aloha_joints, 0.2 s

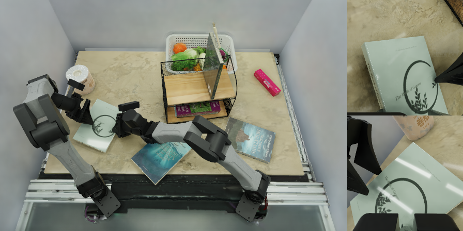R joints 7 139 95 19 1 39, 261 283 33, 41 81 -42, 57 -59 -57, 0. L joints 75 111 81 -71 35 65, 290 397 74, 16 -58 -80, -56 -72 41, 70. Camera -158 14 939, 49 0 -87, 1 -100 1
[1.317, 1.938, 1.420, -1.235, 0.617, 1.129, 0.94, 0.126, 2.430, 1.652, 0.340, 0.014, 0.687, 0.00]

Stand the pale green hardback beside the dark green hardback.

[1.226, 1.789, 1.333, -1.244, 0.650, 0.969, 0.92, 0.118, 2.428, 1.577, 0.352, 0.015, 0.670, 0.00]
